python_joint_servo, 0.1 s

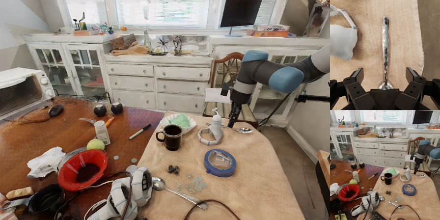R joints -219 -74 123 -142 -86 -46, 472 -185 53, 8 2 -100, 14 -99 -1, 77. Camera 437 448 451, 45 -73 -52, -85 -52 -1
arm.servo_j([-3.816, -1.285, 2.154, -2.484, -1.507, -0.810])
arm.gripper.move(0.077)

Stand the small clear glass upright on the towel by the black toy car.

arm.servo_j([-3.816, -1.301, 2.146, -2.473, -1.504, -0.811])
